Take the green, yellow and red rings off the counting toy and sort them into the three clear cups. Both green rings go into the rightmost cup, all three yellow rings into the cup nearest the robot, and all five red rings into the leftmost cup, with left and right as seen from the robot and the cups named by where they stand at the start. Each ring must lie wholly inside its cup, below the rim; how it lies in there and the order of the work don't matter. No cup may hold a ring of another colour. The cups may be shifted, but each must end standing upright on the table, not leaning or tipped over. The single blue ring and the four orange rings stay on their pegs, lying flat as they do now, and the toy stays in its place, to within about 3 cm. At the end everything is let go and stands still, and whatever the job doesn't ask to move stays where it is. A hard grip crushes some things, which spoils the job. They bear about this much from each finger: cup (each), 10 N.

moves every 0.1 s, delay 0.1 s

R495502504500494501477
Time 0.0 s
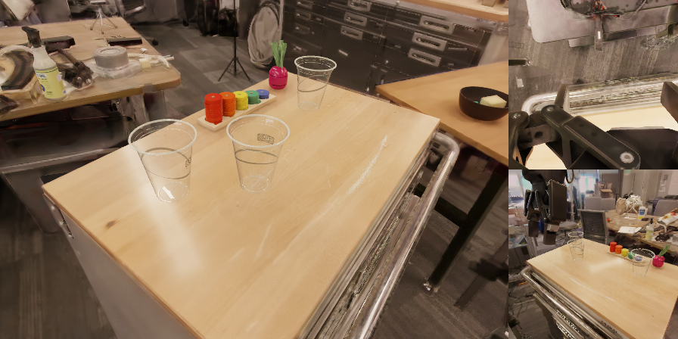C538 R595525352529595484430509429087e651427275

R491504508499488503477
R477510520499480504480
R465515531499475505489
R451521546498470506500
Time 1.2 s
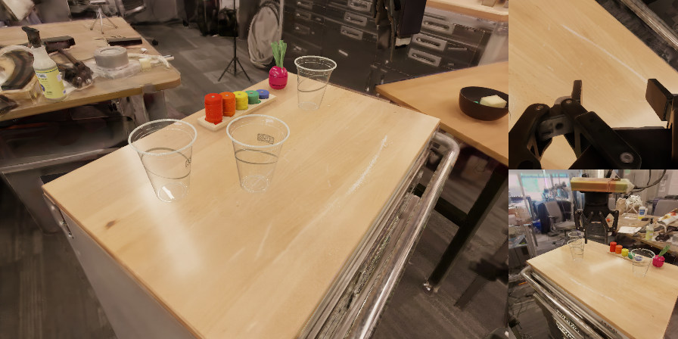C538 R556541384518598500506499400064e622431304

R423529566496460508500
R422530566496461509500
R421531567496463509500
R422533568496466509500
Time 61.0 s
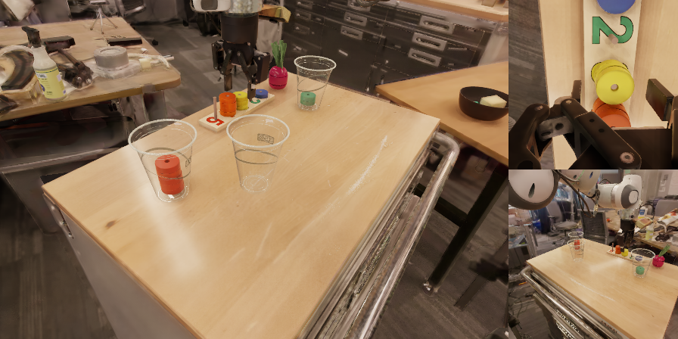C538 R496577419500600500580500440064e585490341

R502500499
R501500498
R501500498
R501500498
R502500498
R502500499
R502500499
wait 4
R501499500500500500460
R501499500500500500460
R501499500500500500460
R500499500500500500460
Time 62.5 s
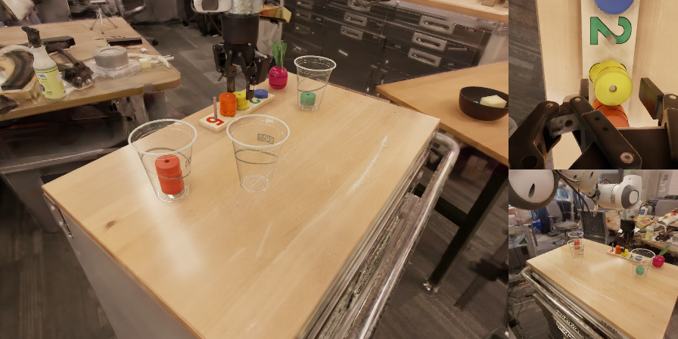C538 R497578419500600499580500440047e585490342

R500499499500500500460
R500499499500500500464
R500499499500500500464
R500499499500500500464
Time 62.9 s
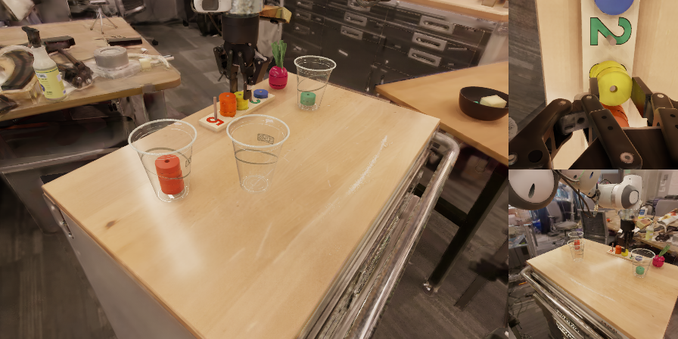C538 R497578419500600499580500440036e585490342

hold
hold
hold
hold
R500495500
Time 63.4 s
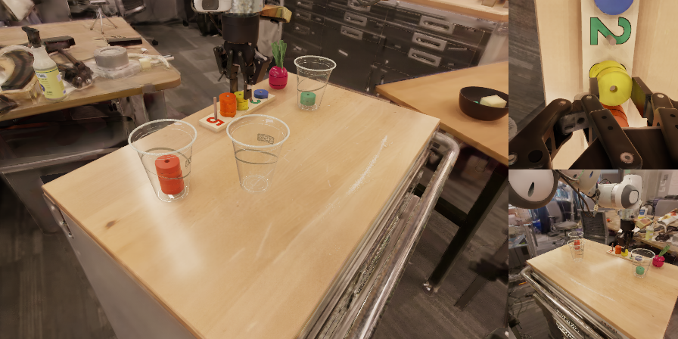C538 R497577419500600499580499440036e585490341

R501491499
R502484499
R503477498
R503467494
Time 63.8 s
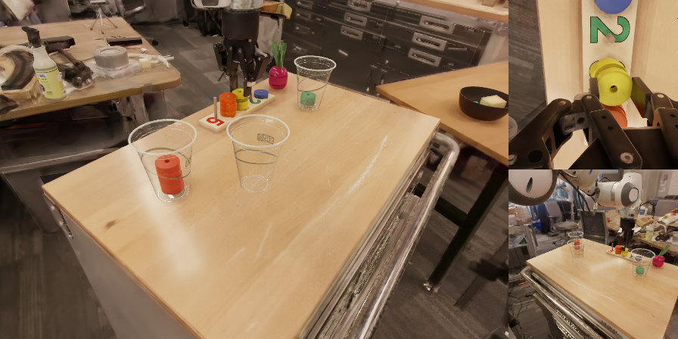C538 R497575419500600500580500440036e585488341

R504459490
R506452474
R508447460
R512452440
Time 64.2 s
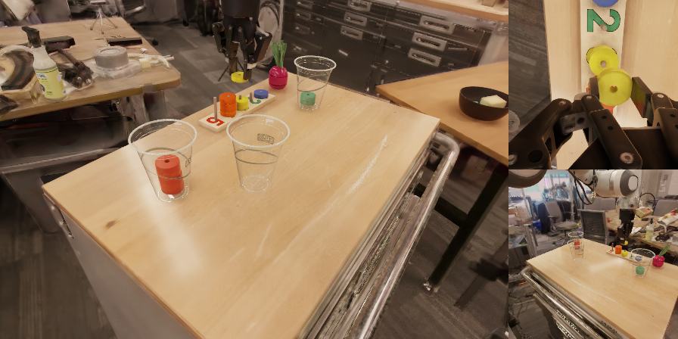C538 R497563416499600500581501441036e587479339

R515457426
R518469416
R520479412
R521488411503502500490
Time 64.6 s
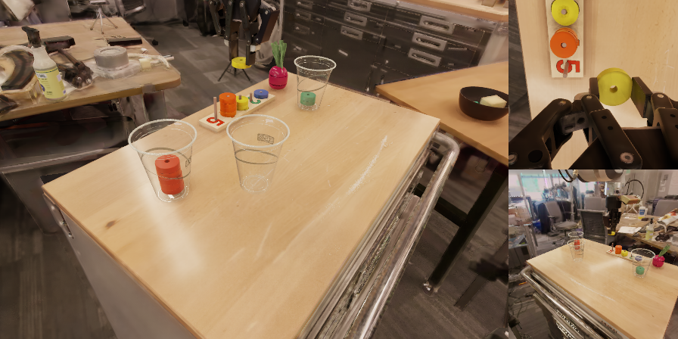C538 R498550396500600497581498441036e593459330

R521493412503502500490
R520496419503503501490
R517497427503503501490
R513497442503503502490
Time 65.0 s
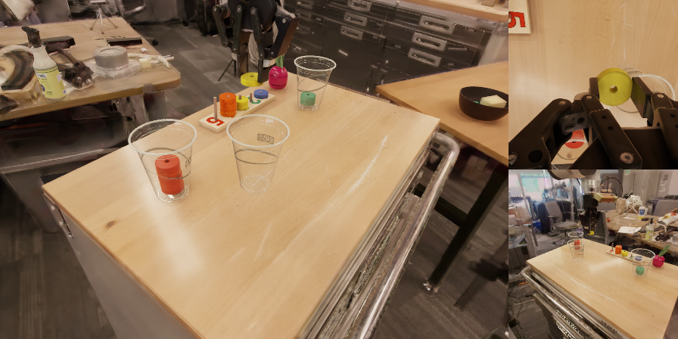C538 R504548370502600497581497442036e601444317

R509497454503502502490
R503497471503502503490
R497497483503502503490
R493497494502502503490
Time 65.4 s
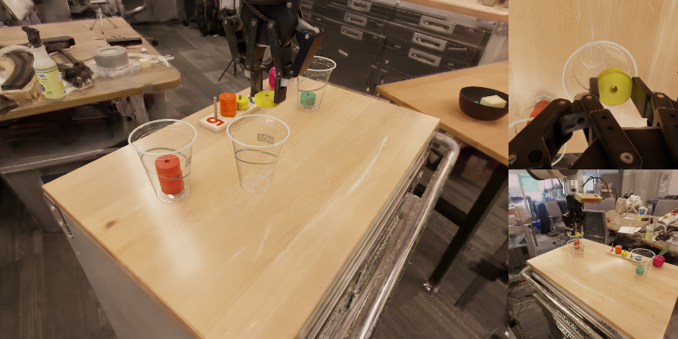C538 R509548355503600498581496441036e607438309

R491497500502502503490
R489497503502502503490
R488497504502502504490
R488497504502502504490
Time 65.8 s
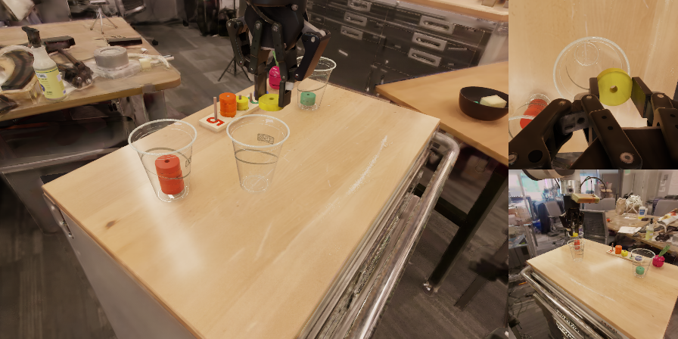C538 R510548353503600498581497441036e608437308

R488497504502502503490
R491497503501502502490
R493498502
R494498502
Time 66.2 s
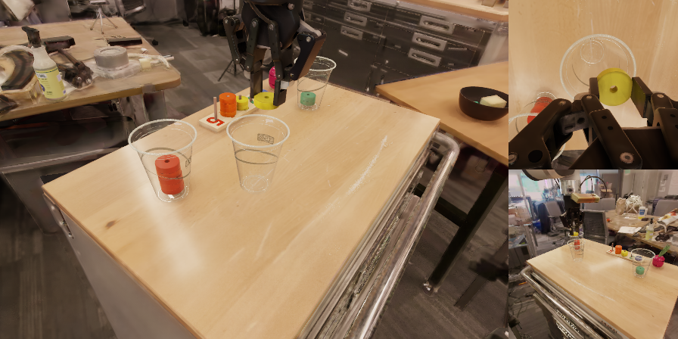C538 R508548354501600499580499440036e608437308

R496498502
R497499502
R498501502
R499502501
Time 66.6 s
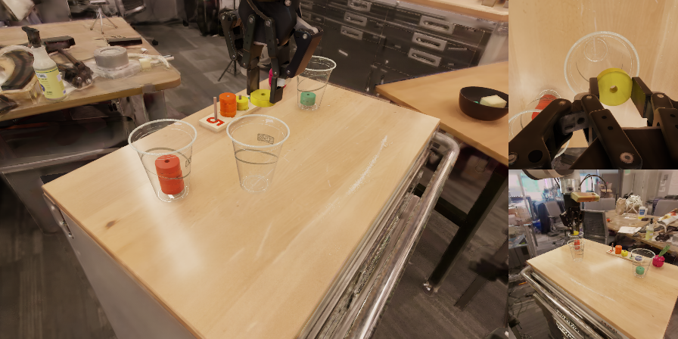C538 R507547354500600500580500440036e608437308

R500502501
R500502501
R500502501
R500502501
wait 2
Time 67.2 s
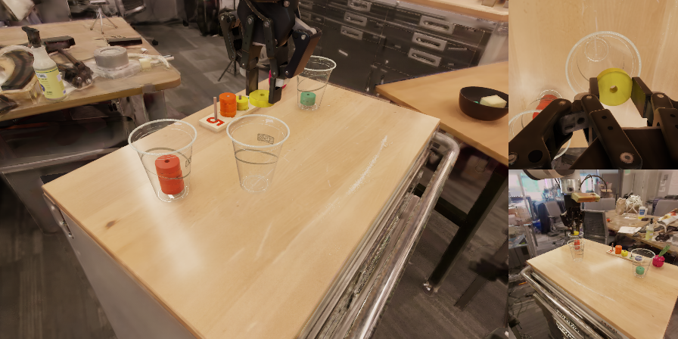C538 R507547354500600500580500439036e608437308

hold
hold
R502499500
R502499500
hold
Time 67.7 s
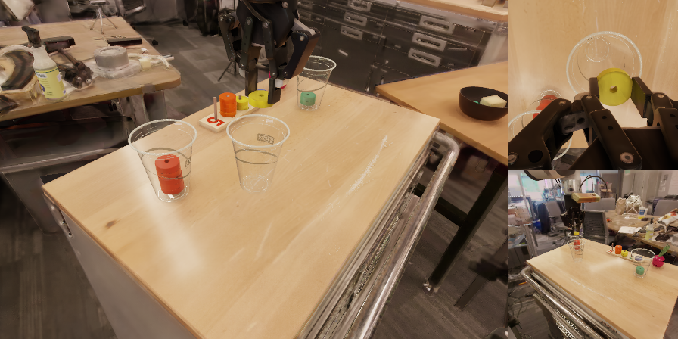C538 R506548354500600499580500439036e607437308

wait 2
R500504500
R499508500
R498520500
R496531500
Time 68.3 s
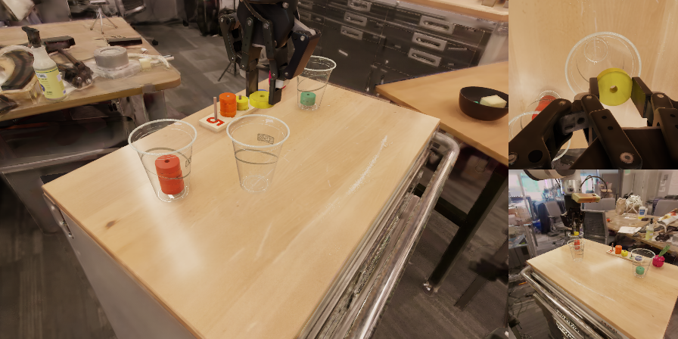C538 R507548354501600499580499439036e607437309

R496540501
R495544503
R496542504503500502490
R497538503503500502490
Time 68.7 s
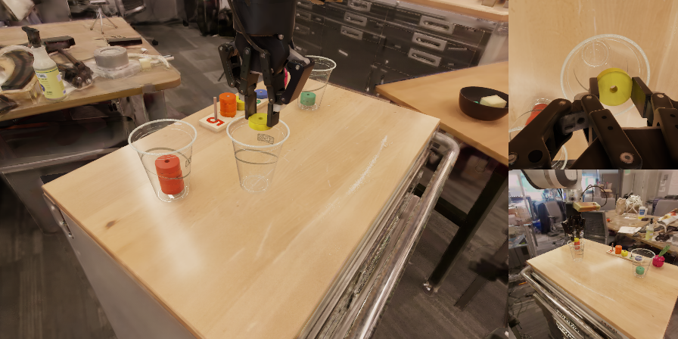C538 R507556353502600498580497440036e604440311

R497530503503500503490
R497524502503500503490
R498517502503500503490
R498512502503501502490
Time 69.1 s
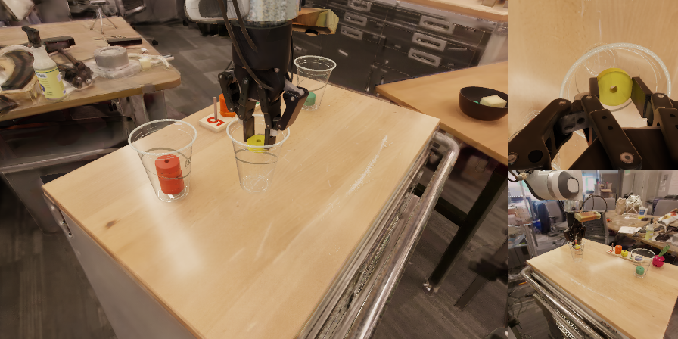C538 R506567354502600498580497440036e600443314

R498508501503501502490
R498505502503501502490
R498503502502500503490
R498503502502500503490
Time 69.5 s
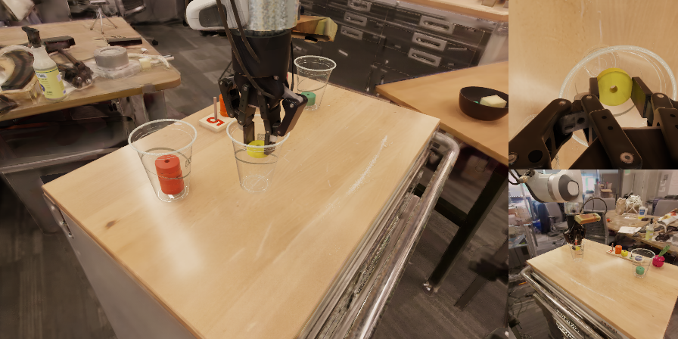C538 R506568354502600498580497440036e600444314

R498503502502500503514
R498503502502500502506
R500503501502500502506
R501502501
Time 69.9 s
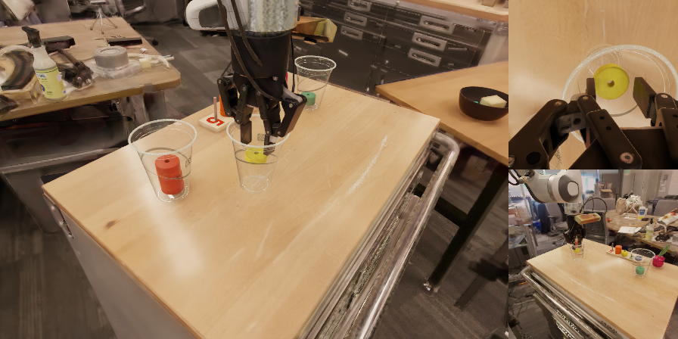C538 R505569354501600499580499440041e600444314

hold
hold
R501498501
R501498501
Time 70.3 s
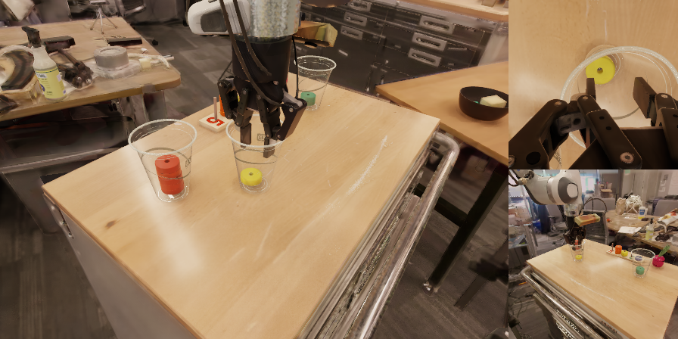C538 R505570354500600500580500440041e600444314

R501498500
R501498500
R501498499
R500498499
R500498499
R501498499
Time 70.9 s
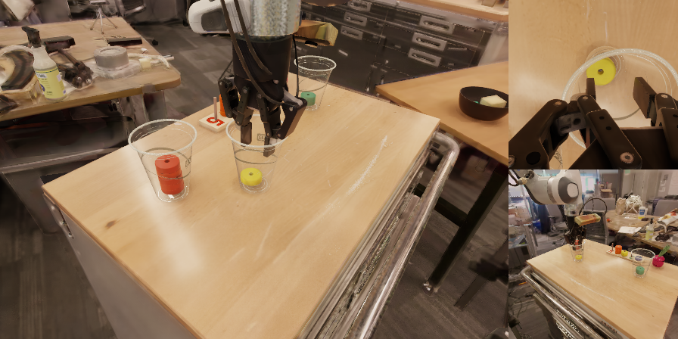C538 R506569354500600500580500440041e600444314

hold
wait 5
R500494499
R500489499
R500472499
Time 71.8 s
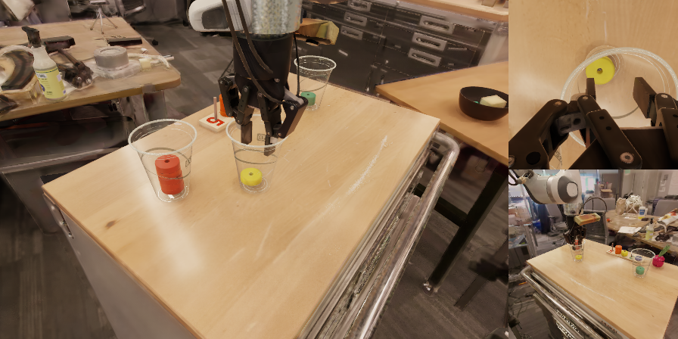C538 R506569354500600500580500440041e600443314

R501457499
R501446504
R500440508
R497452525
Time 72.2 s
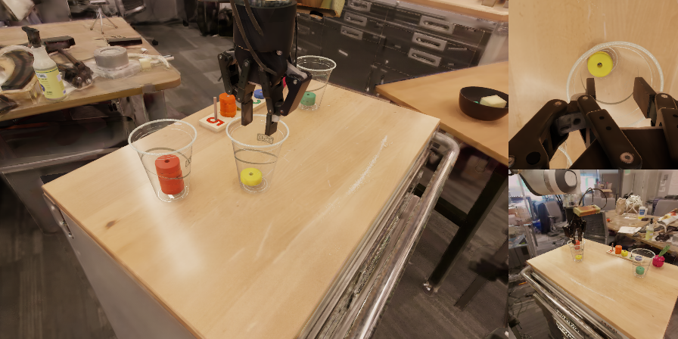C538 R506558356499600502580502440041e604440312

R494467539497500499500
R491485559496499500523
R488498574495499500523
R484507584495498499520
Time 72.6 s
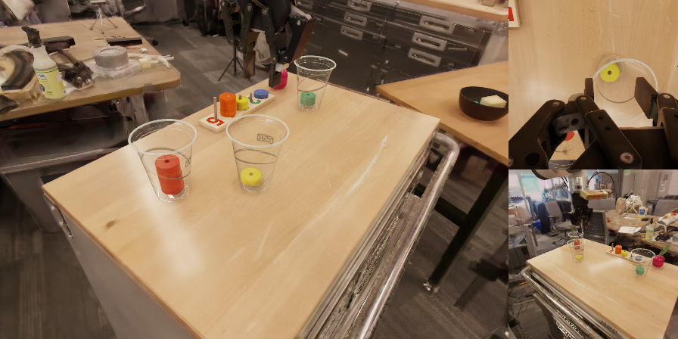C538 R506546364499600504579503438044e607438311

R480511589495498499511
R477513586495498499500
R477512583496497499500
R478511575497497499500
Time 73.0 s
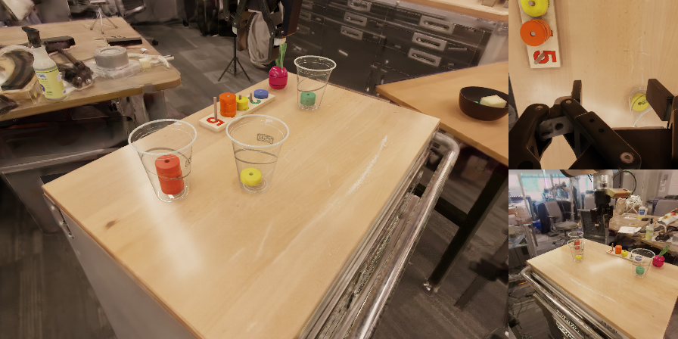C538 R504545391499600502578502437064e600449324

R479510569498497499500
R480519559498497499500
R482529551498497499500
R484549539499497500500
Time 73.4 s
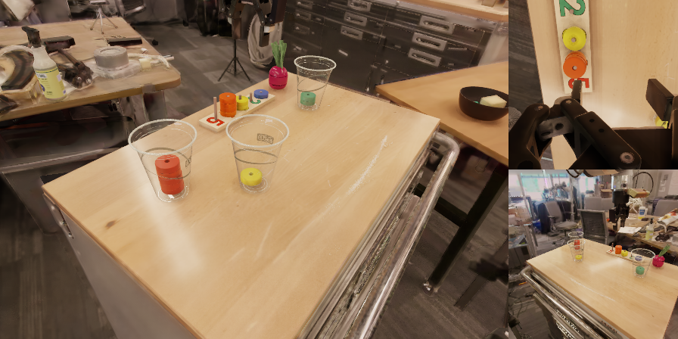C538 R501546410500600501577501436064e593464334

R486565530499497500500
R488572519499497499500
R488570514500496500500
R488562511501496501500
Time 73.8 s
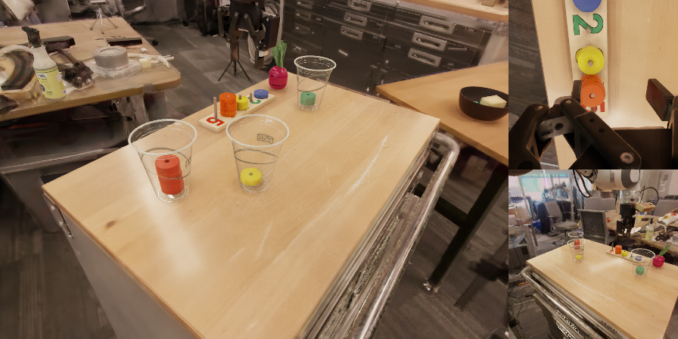C538 R500562417501600498576498436064e588478340

R489554508502496501500
R490543507502496501500
R491535506502496500500
R492526505502496500500
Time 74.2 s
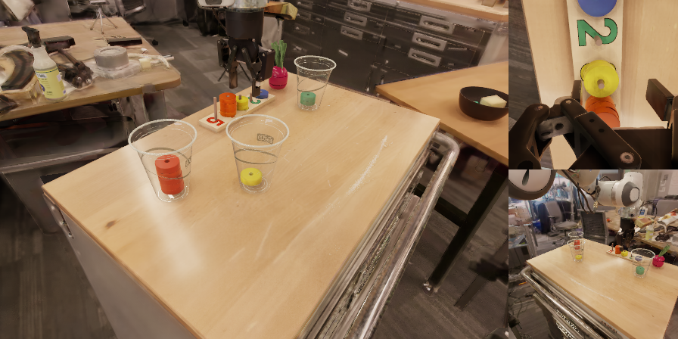C538 R499576418500600498576498436064e587486342

R492521505503496500500
R491515505503496501500
R492512504502496500500
R493510503502496500500
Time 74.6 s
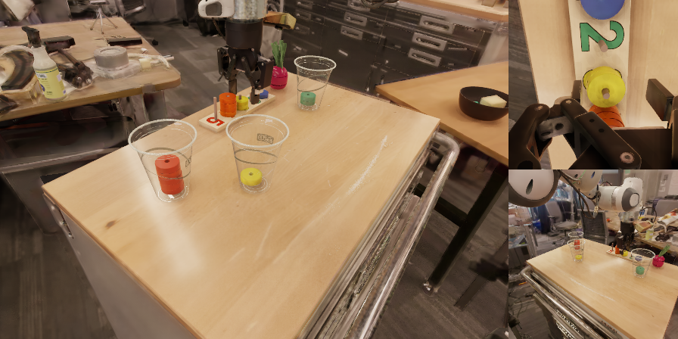C538 R499580419500600498576499436064e586488342

R493509503502496500500
R493509503502496500500
R493509503502496500500
R494509502502497500500
R495507501
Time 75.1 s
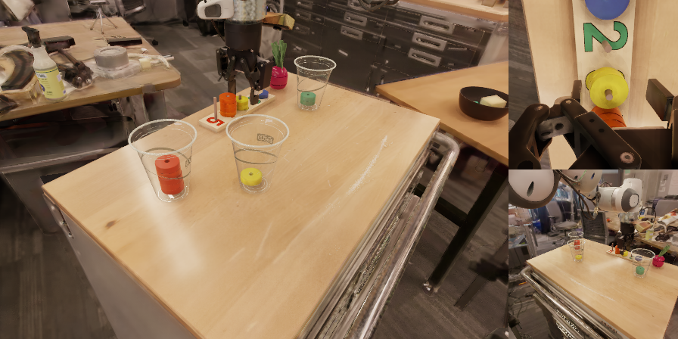C538 R498581419500600499578499437064e586489342

R496504501
R498501501
R500498501
R501498500
